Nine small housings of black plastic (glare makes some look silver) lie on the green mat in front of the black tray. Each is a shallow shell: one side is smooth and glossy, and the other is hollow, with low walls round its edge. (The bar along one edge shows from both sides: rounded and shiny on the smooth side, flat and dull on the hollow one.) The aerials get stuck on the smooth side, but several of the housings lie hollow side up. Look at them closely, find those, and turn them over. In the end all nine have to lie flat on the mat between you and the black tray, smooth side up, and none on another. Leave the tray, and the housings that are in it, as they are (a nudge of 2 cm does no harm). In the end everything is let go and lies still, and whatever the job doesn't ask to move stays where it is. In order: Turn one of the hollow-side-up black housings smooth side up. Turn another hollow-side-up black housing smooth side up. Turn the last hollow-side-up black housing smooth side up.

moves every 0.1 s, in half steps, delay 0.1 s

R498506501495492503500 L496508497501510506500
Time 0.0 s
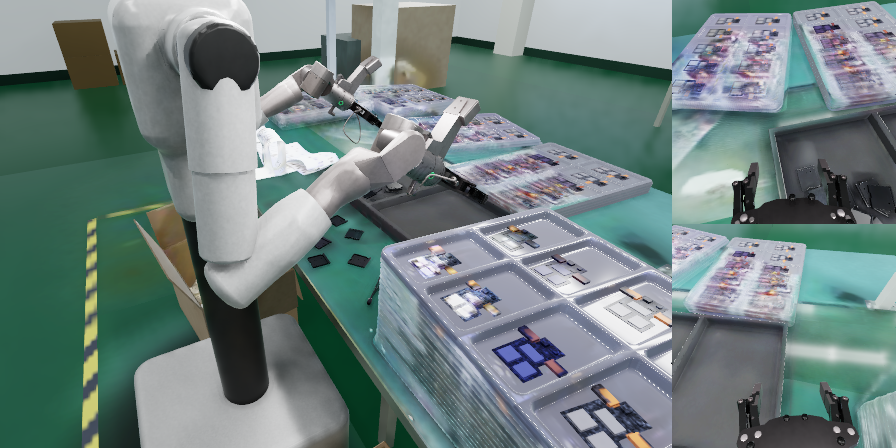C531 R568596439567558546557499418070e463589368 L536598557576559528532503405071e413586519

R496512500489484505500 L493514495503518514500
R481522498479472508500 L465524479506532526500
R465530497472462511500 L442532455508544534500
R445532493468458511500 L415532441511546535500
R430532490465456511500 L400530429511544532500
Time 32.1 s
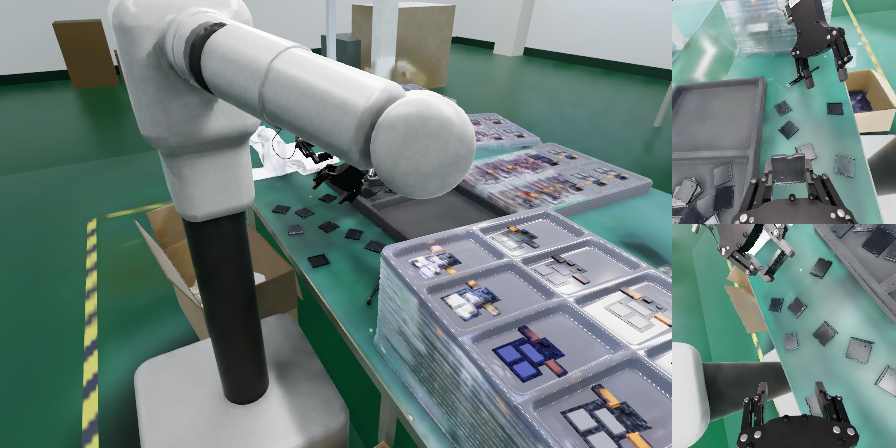C531 R493601446450575544584554504058e515531340 L491597487548559435416510447035e394522561

R478582460478466455496 L509568500536492532490e585516509
R475580463476466456500 L510570497536494532490e598524505
R476574469477466458500 L507572492534494532490
R475568477478464460500 L510572493534492532490
R479556484481470465500 L510568493533492531490
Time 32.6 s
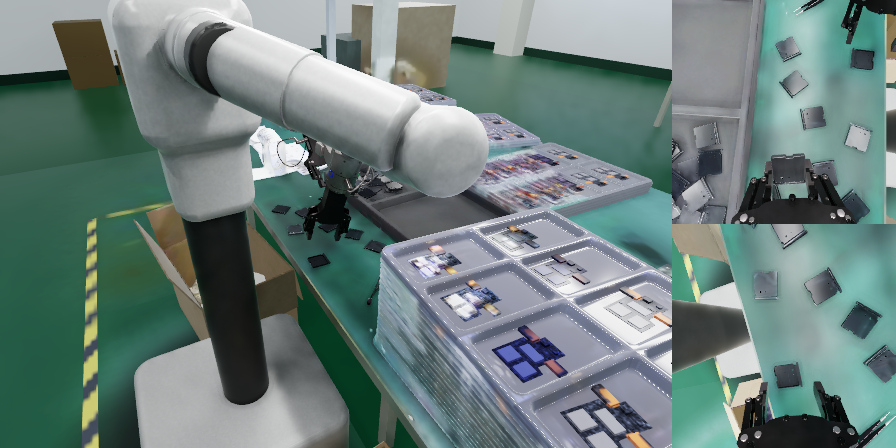C531 R490622435480597514596517523055e521535352 L494615489530588464420503441035e417525561

R479542493483474470500 L510566493532494529490
R496526496488480475500e539474597 L507556492528494526490
R503516501491484482500 L505548491525494523490
R505508502496492491500 L505536491520496519490e578514455
R502502504 L503530492517496516490e570498457
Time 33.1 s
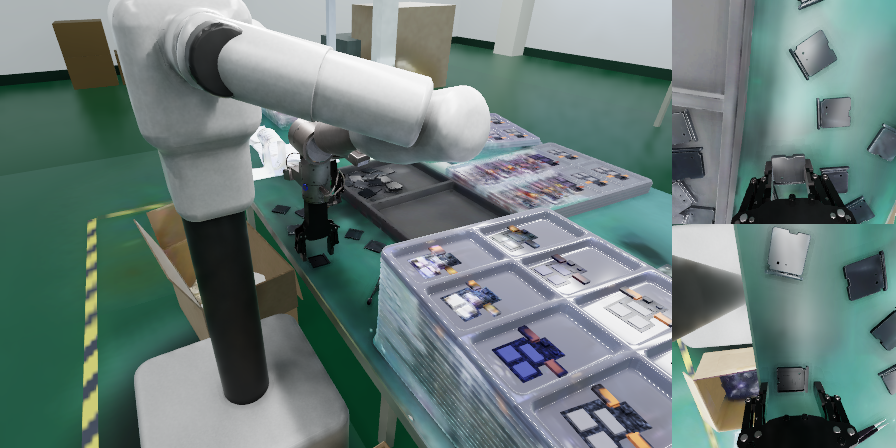C531 R487631433500600499592500540055e530535373 L495631489507599492424500434035e443534552

R504500503e511466523 L505520502517498512490
Re514456529 L503514501511498508490
R513498503 L500508496504500504490
R508500503 L498504496e514486493
Le509484496
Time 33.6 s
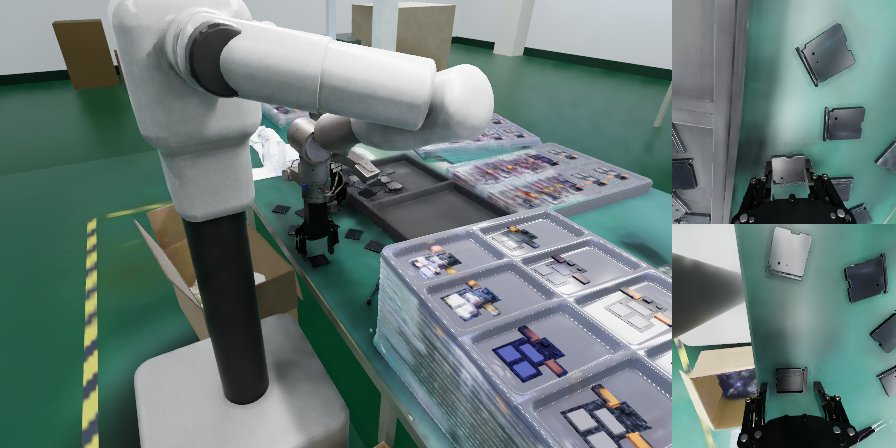C531 R488631433500600499592500540055e531532376 L495634489500600500426500433035e452534546

hold
hold
hold
hold
hold
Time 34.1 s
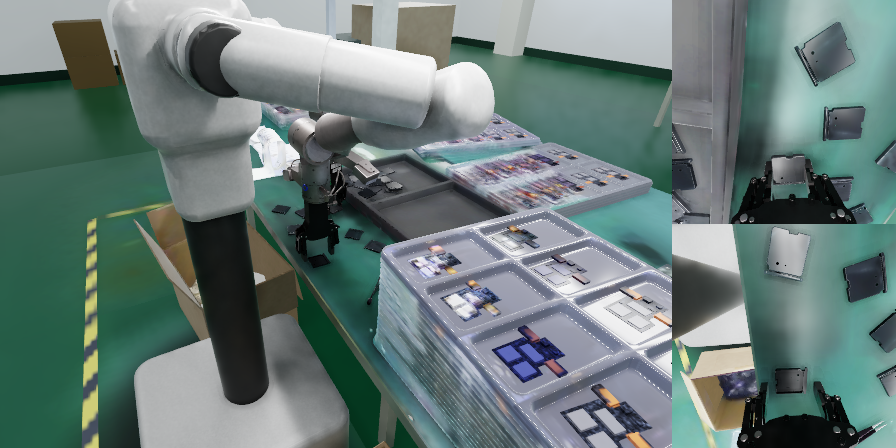C531 R488631433500600499592500540055e531531377 L496634489501600501425501433035e453533546

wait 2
R500510500
R501520502
R497520499e506484526 Le515470495
R496514497e508474530 Le520460490
R504504498499498498475 L503498505
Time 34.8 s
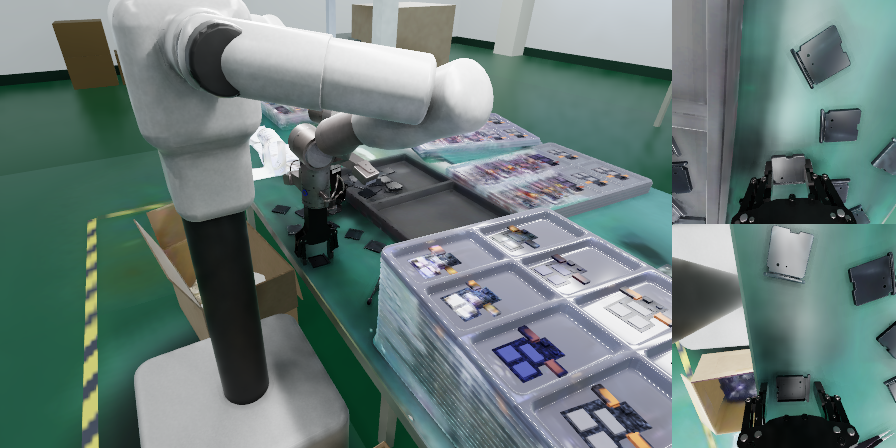C531 R487634434500600500592500539055e532530379 L496634489501600501425501434035e454531545

R504502498500500500475
R500500500500500500484
R500500500500500500492
R500500500500500500492
R500500500500500500492
